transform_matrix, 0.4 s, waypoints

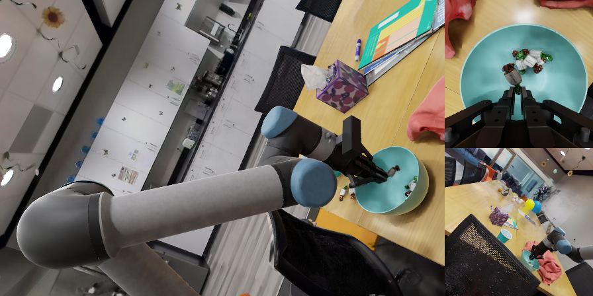R 485 -145 79, 0 1 -100, -100 4 0, 8. Camera 74 -546 568, 57 79 -21, 23 -40 -89
matrix: -0.037 -0.999 -0.002 0.485 -0.999 0.037 0.006 -0.145 -0.006 0.002 -1.000 0.079; gripper: 0.008

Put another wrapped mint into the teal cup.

matrix: -0.042 -0.999 0.000 0.486 -0.999 0.042 -0.002 -0.147 0.002 0.000 -1.000 0.103; gripper: 0.000
